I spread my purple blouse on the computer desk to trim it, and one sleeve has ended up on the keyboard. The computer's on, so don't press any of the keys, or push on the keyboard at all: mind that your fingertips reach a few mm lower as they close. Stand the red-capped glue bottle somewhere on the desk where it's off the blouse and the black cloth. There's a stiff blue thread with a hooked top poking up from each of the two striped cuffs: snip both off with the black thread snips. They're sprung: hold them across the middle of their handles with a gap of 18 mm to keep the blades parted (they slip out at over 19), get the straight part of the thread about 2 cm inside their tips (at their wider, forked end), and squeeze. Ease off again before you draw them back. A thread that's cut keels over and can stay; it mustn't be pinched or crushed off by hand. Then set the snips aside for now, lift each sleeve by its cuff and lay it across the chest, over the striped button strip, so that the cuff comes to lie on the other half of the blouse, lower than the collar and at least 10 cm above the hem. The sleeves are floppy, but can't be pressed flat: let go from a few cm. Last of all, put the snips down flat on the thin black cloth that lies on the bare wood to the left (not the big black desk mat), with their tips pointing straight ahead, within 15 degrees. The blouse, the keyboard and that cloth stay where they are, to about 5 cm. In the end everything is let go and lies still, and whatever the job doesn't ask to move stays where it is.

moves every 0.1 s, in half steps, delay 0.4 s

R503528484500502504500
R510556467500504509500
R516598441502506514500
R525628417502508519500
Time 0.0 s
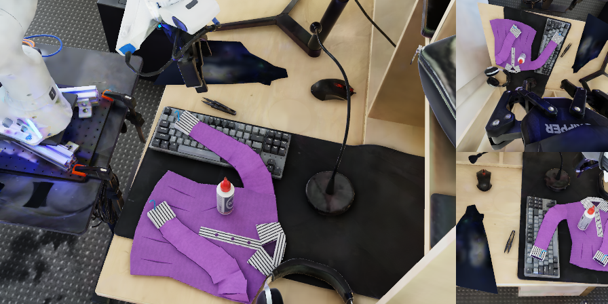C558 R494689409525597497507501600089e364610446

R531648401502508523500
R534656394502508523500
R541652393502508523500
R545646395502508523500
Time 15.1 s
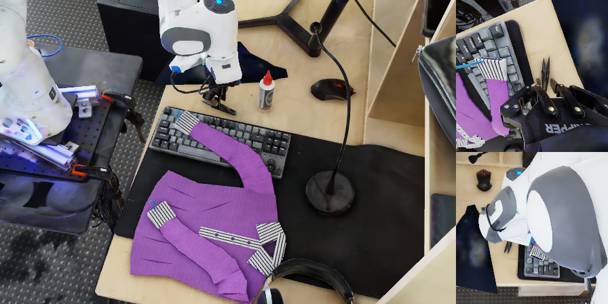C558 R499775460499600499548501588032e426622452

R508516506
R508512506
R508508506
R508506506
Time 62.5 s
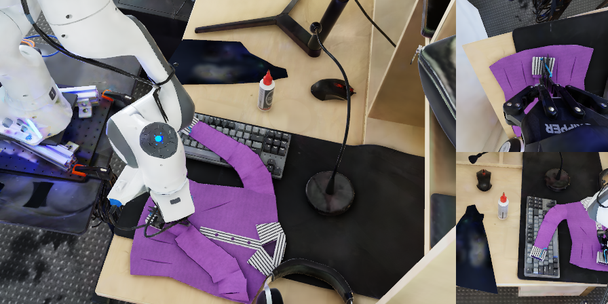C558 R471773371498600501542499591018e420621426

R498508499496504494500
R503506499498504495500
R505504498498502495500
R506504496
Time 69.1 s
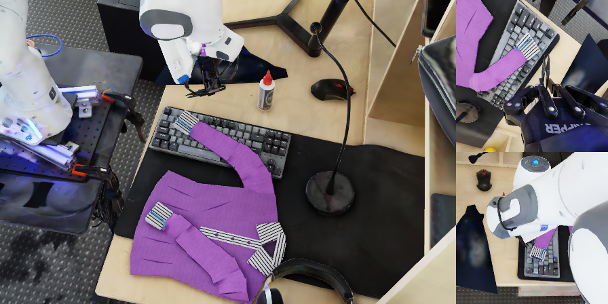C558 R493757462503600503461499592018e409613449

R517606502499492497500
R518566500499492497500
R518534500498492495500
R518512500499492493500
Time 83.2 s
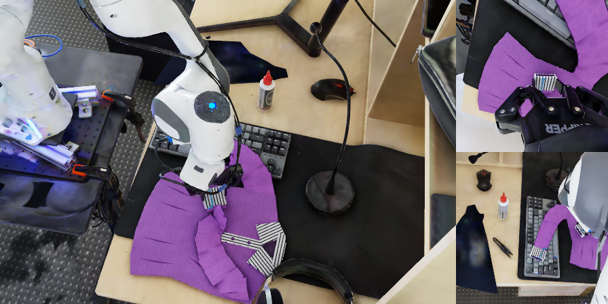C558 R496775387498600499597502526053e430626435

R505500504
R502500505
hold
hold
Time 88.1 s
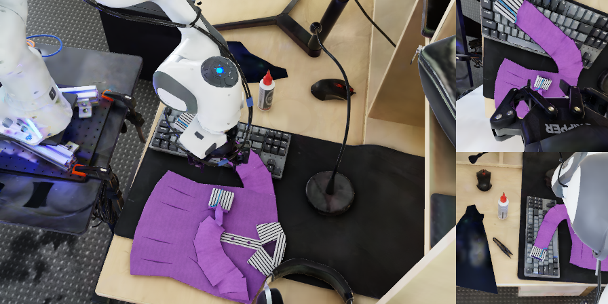C558 R496759401497600500599503512072e418617441

R437488620510418485500
R437492619512420484500
R444494606515428483500
R451496596517436484500
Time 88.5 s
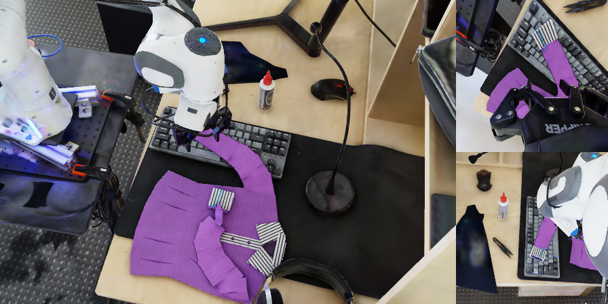C558 R487758416496600500589504546072e408613442

R468494565513458486500
R486492538508476488500
R498492517503488488500
R505492509503492490500
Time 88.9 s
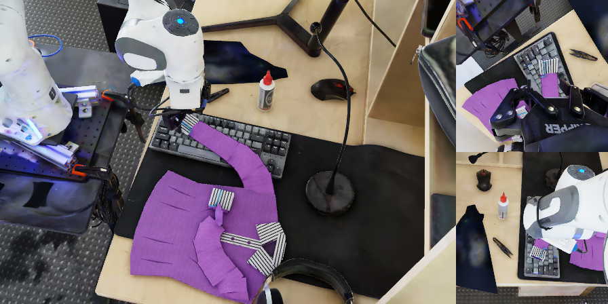C558 R477759434498600506563496578072e398610442

R505494507503494490500
R505494507502496492500
R504496506502498492500
R500496504
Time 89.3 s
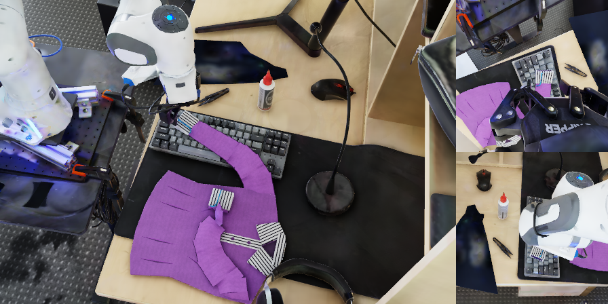C558 R475758438499600509555493583072e395610441

R499498502
hold
hold
hold
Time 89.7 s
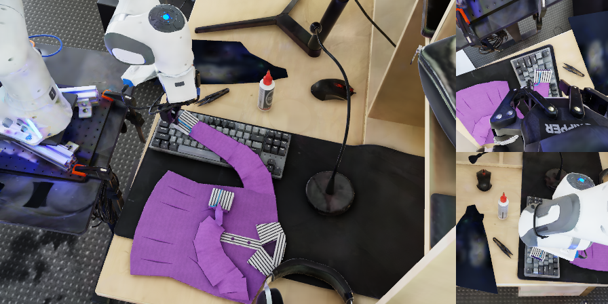C558 R476758439502600509554491584072e394609441

hold
hold
R501518498
R502534501
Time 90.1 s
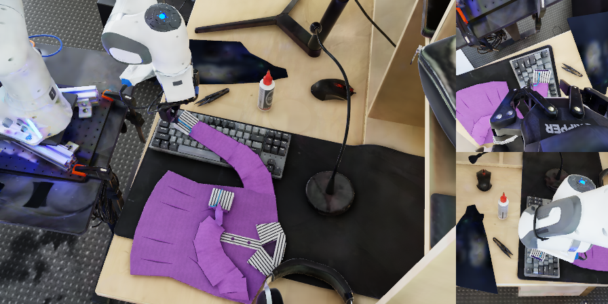C558 R476758439503599510553490584072e393609441

R501538503
R502546501
R504546502
R505544503
R507540504
R508530502
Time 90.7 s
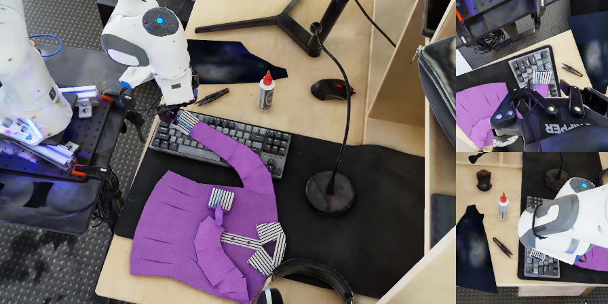C558 R475760439505599511554488583072e396610442

R510526503
R513526502
R514528503
R514528503
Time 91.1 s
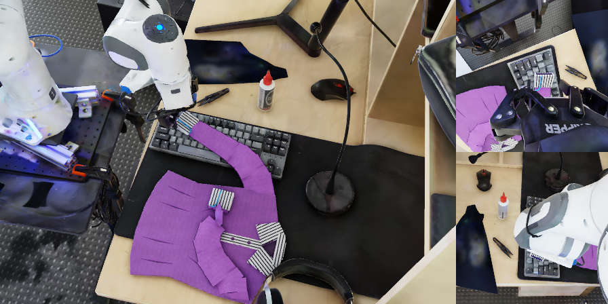C558 R474765440504599511554488583072e400611444

R513524500
R513518500
R513514500
R515510501
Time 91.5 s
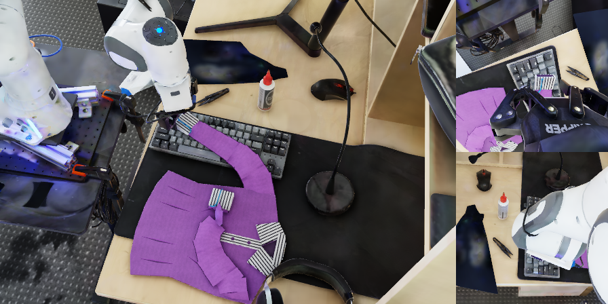C558 R474766440504599511554488583072e403611445

R515510501
R513510500
R507508499
R504506497
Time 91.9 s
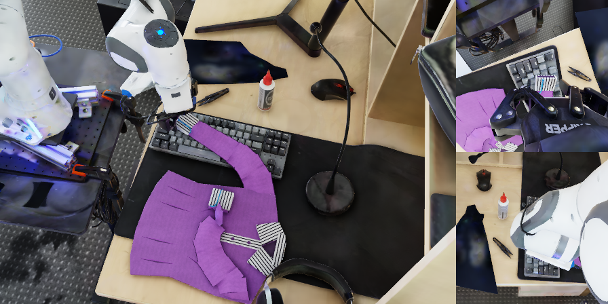C558 R474768440504599511554489584072e405612446

R500502496
hold
R499496497
R498496499
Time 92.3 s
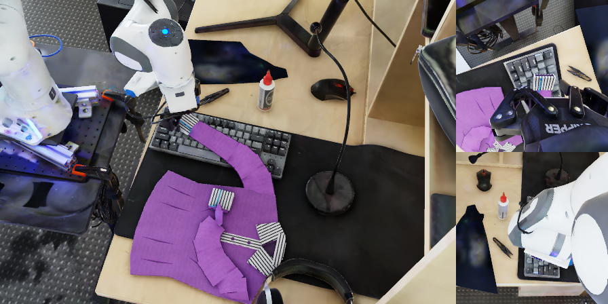C558 R476769440503599510553490584072e407612447

R499496502
R498496504
R498496504
R498496504
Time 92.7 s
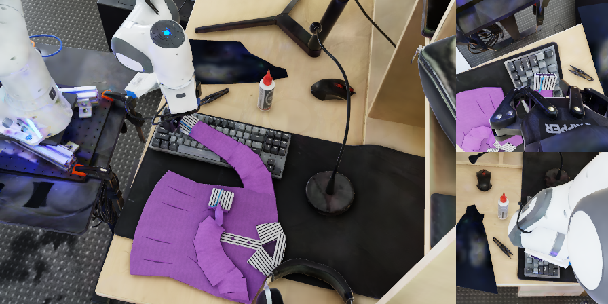C558 R476769440503600509553491584072e408613447

R497496501
R497496501
R497494501500500500463
R497494501500500500463
R496494503500500500466
R495496502500500500475
R493498501499500502483
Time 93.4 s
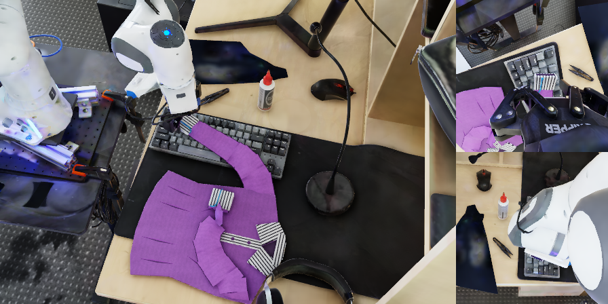C558 R476769440503600509553490584070e408613447

R490502502501498503487
R489506504
R495506502
R494490499
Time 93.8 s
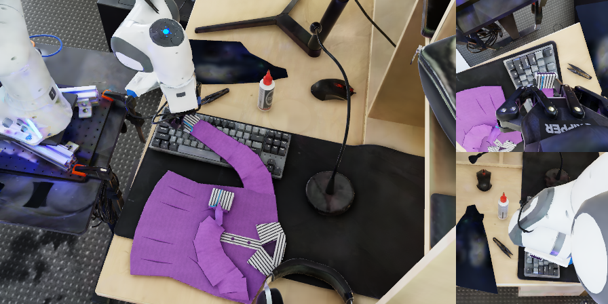C558 R477768440505599510554489584035e407612447

R495474497
R497452492
R504432487
R505438489
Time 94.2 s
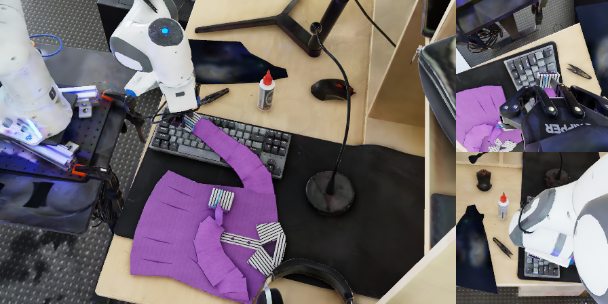C558 R477768440504599509553490584035e405612446

R504454491
R502472492
R499488493
R500494491
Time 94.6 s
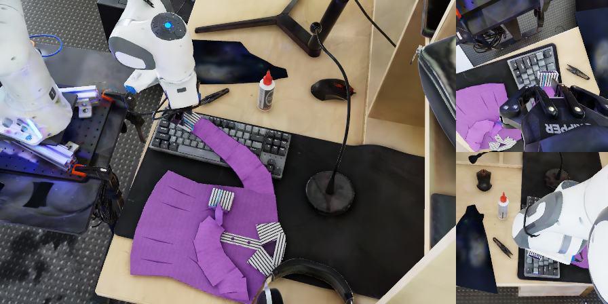C558 R476762439502600509552492585035e401611444

R503494490
R504494491
R504494495
R505494498
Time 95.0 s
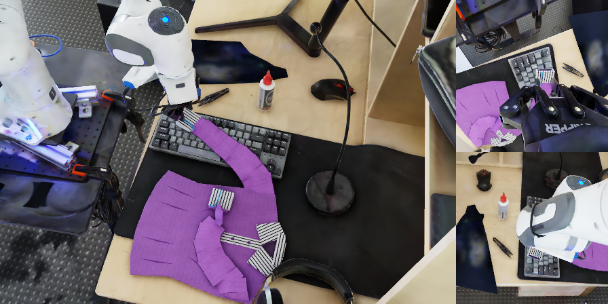C558 R476760439503599510553490584035e396610442

R504496500
R504498502
R504500502
hold
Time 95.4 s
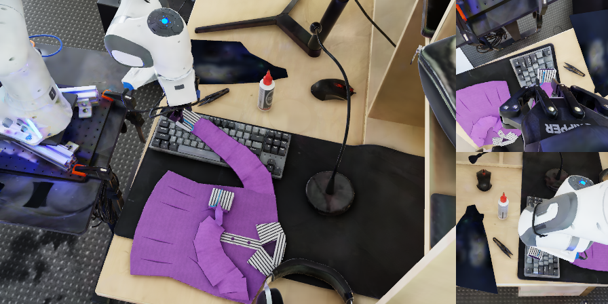C558 R476759438503599510553490584035e396610442

hold
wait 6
R498510513497500501537
R496516527497498501537
R495516524497498501535
